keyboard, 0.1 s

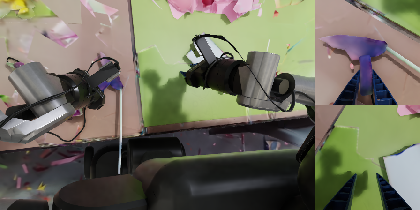R 263 660 187, -24 91 33, 81 0 58, 40. L -28 704 119, 34 90 26, 62 -1 -79, 24. Camera 721, 23 97 10, 97 -23 0

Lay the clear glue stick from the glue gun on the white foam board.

R> a1 L> d2 r2 w5 x24
